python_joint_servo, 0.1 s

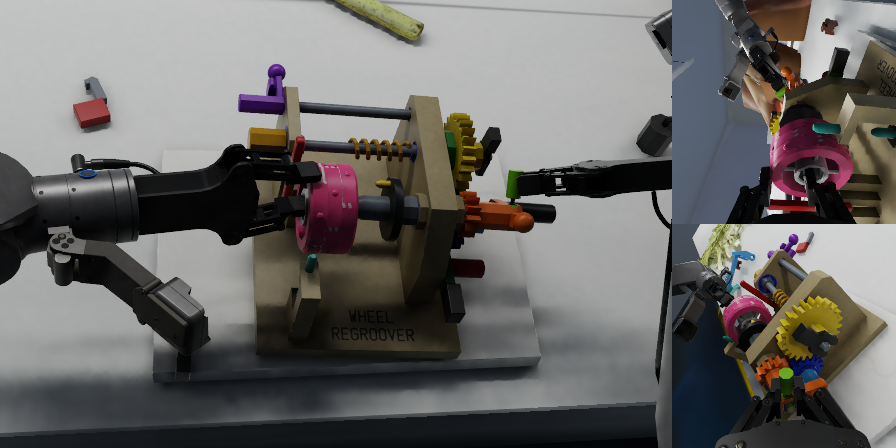R joints 81 57 -115 -76 100 16 53, 460 -146 141, 16 92 -37, 64 -38 -67, 12. L joints -67 47 108 -72 34 -45 42, 451 55 138, 16 -99 -4, -17 1 -99, 31. Camera 2 203 750, 55 -23 -81, -12 -97 19
right.servo_j([1.406, 0.997, -2.001, -1.333, 1.746, 0.288, 0.923])
right.gripper.move(0.012)
left.servo_j([-1.174, 0.817, 1.886, -1.261, 0.586, -0.786, 0.727])
left.gripper.move(0.031)

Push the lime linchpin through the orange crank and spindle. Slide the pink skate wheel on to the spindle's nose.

right.servo_j([1.406, 0.999, -2.003, -1.334, 1.745, 0.289, 0.923])
right.gripper.move(0.000)
left.gripper.move(0.026)
